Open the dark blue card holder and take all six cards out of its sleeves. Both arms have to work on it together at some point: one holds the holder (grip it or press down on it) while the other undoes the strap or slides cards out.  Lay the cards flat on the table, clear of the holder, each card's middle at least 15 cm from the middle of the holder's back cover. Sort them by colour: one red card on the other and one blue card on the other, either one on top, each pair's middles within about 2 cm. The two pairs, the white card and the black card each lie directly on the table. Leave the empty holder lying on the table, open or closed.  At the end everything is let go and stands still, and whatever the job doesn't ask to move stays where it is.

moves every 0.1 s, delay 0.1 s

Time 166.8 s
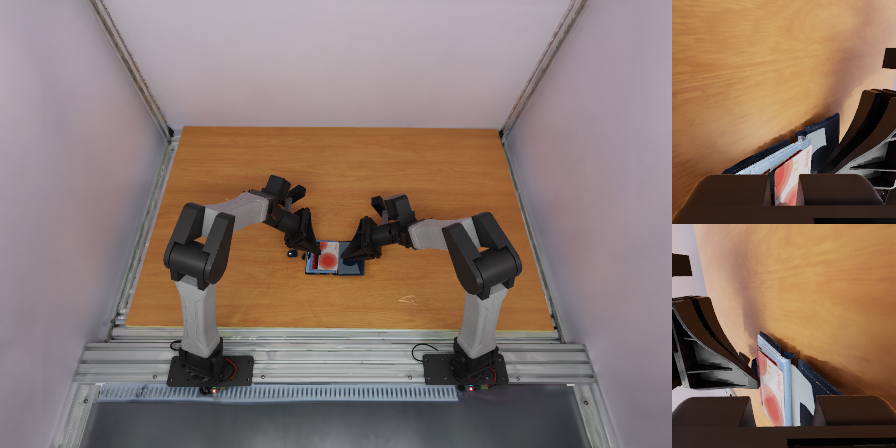C560 R503728356414551506551586497010 L489730357572568487569427498000

R489508506 L498508498499500503500
R489509506 L498508498499500503500
R491509506 L498508498499500503500
R492510506 L498508498499500503500
R493510506 L498508498499500503500
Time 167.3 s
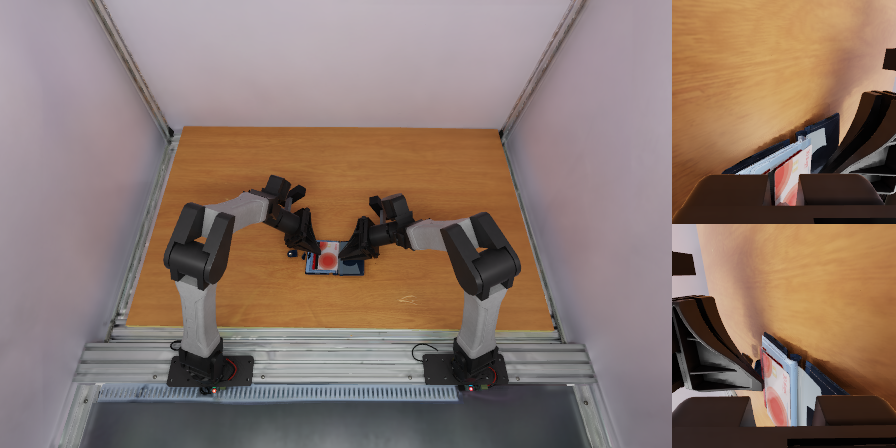C560 R501728356414551507551586498010 L489730357572568487569427498000

R493510506 L498508498499500503500
R493509506 L498508498500500503500
R493509506 L498508498499500503500
R494507505 L498508498499500503500
R496502505 L498508498499500503500
R498499504 L498508498499500503500
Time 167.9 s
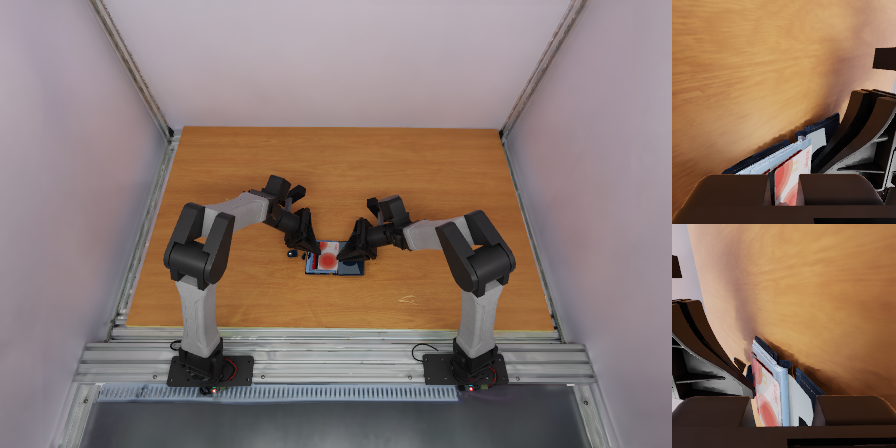C560 R500730357415552507552585496010 L489730357572568487569427498000

R499499503 L498508498499500503500
L498508498499500503500
L498508498499500503500
L498508498499500503500
L498508498499500503500
L498508498499500503500
R499500499 L498508498499500503500
R499501499 L498508498499500503500
R499501499 L498508498499500503500
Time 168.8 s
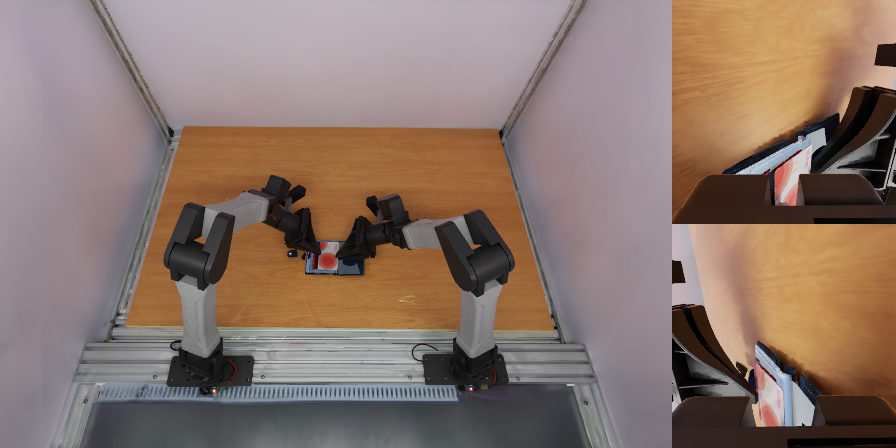C560 R500730358415552508552585496010 L489730357572568487569427498000

L498508498500500503500
R500500500500500500490 L498508498500500503500
R500500500500500500490 L498508498499500503500
L498508498499500503500
L498508498500500503500
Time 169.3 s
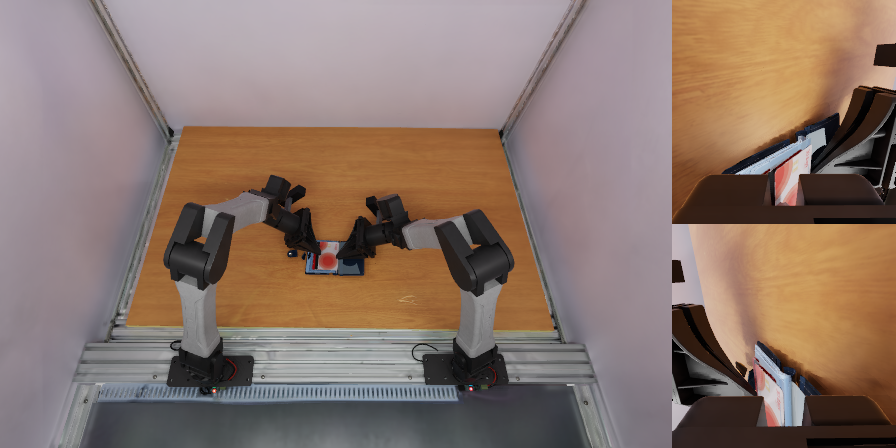C560 R499730358415552508552585496002 L489730357572568487569427498000

L498508498499500503500
L498508498499500503500
L498508498500500503500
L498508498500500503500
L498508498499500503500
L498508498499500503500
L498508498499500503500
L498508498499500503500
L498508498500500503500
L499502500
L500497501500500501500
L499492501
L499488501
L494489503
L490491505
L492496507503500500500
L497501508504500499500
L500503506503500499500
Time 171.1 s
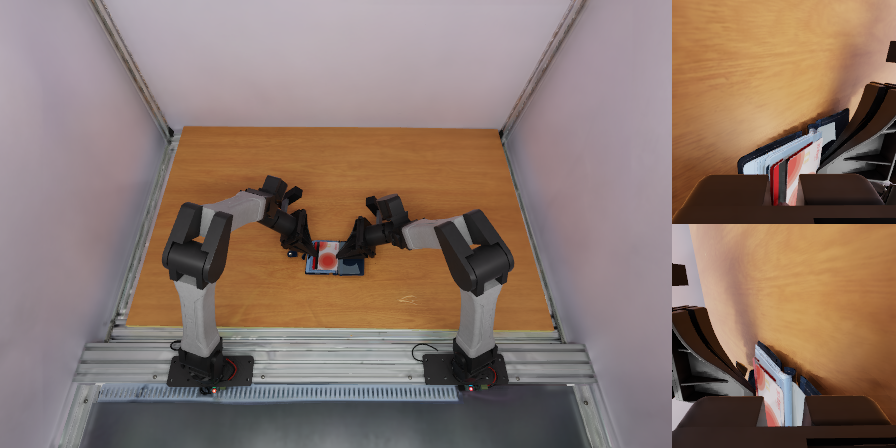C560 R499730358415552508552585497002 L486731356570570485571429500000

L500506505503500500500
L499506504
L500505504
L497510504502500504500
L495514503502500506500
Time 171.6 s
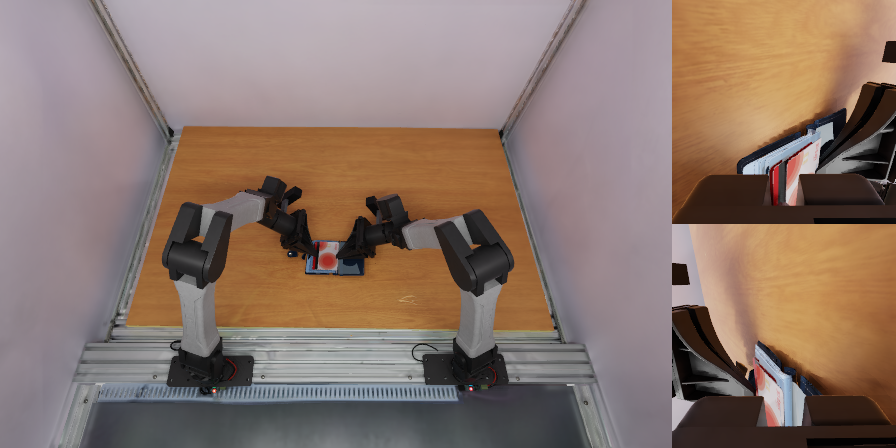C560 R499730358415552508552585497002 L486731356571568485569428500000

L494517503502500507500
L492519502502500508500
L491522502502500509500
L490524502502500510500
L488527501501500511500
L488528501501500512500
L488528501502500512500
L488528501502500512500
L488528501502500512500
L488528501502500512500
L488528501502500512500
L488528501502500512500
L488528501502500512500
L488528501502500512500
R501500499 L488528501502500512500
R503499499 L488528501502500512500
R504498499 L488528501502500512500
R506498499 L488528501502500512500
R509497498 L488528501502500512500
R511497498 L488528501502500512500
R511496497 L488528501502500512500
